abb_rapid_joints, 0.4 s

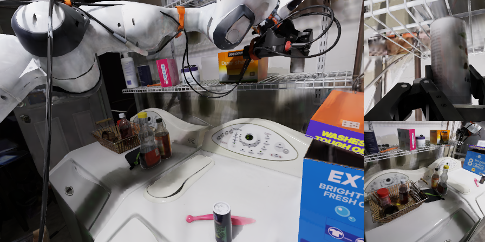R joints 11 50 -48 -58 61 148 -31, 898 -250 409, 81 -17 -56, 20 98 0, 41. Camera 198 -479 417, 60 75 -29, 75 -65 -12
MoveAbsJ [10.8,50.4,-48.3,-57.7,61.5,147.6,-31.4], vmax, fine, tool0;
g_MoveTo 41.4;

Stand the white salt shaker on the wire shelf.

MoveAbsJ [8.4,53.5,-47.7,-53.3,61.7,147.0,-30.0], vmax, fine, tool0;
g_MoveTo 19.7;
